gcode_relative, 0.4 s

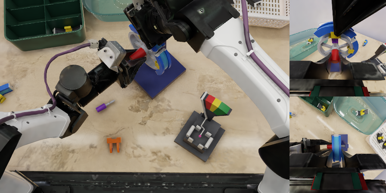R 371 2 241, 49 42 -76, 67 -74 2, 30. L 353 25 160, 67 -74 1, -74 -67 4, 24. Camera -2 -2 848, 33 1 -94, 1 -100 -1

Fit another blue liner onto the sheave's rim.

T1 G91 G1 X-1.2 Y2.4 Z-9.8 A-0.4 B0.0 C0.0 S16.0
T2 G91 G1 X0.0 Y0.0 Z0.0 A0.0 B0.0 C0.0 S9.2
